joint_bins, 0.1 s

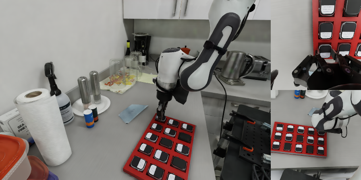R joints 5 29 9 -134 -19 162 17, 487 146 39, 1 0 -100, -23 97 0, 41. Camera 248 645 483, 56 -67 -48, -76 -65 2

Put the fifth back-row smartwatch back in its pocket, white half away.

128 130 127 128 127 130 129 3
